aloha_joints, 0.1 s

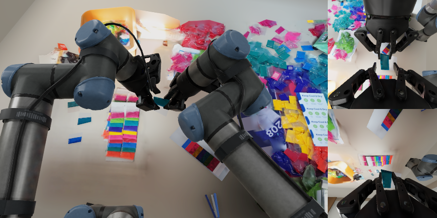R joints -42 -95 -88 -69 112 129, 421 116 364, -10 47 -88, -98 -21 0, 33. L joints -76 -73 -100 -98 63 91, 413 153 379, 9 -44 -89, -98 -20 0, 56. Camera 62 44 996, 46 11 -88, 23 -97 0
[-1.324, -1.282, -1.743, -1.706, 1.103, 1.597, 0.64, -0.729, -1.657, -1.541, -1.204, 1.961, 2.249, 0.38]

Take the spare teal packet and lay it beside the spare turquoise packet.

[-1.331, -1.283, -1.736, -1.705, 1.102, 1.591, 0.65, -0.725, -1.658, -1.535, -1.210, 1.960, 2.253, 0.00]
